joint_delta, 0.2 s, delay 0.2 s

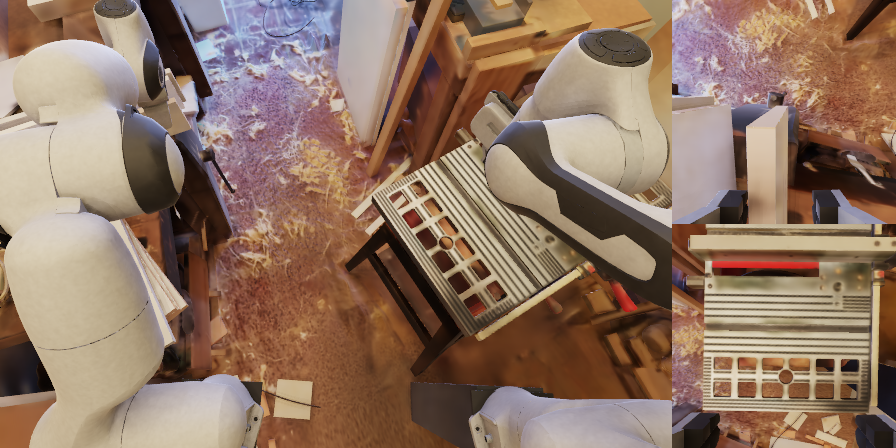R joints 7 -22 5 -146 2 123 113, 400 -215 265, -1 -1 -100, -84 -55 1, 77. L joints 7 41 12 -92 2 136 123, 673 522 79, 2 16 -99, -90 -43 -8, 36. Camera 72 62 852, 37 2 -93, 4 -100 0

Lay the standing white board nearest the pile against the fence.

R500500500500500500500501 L516542488521487518518502
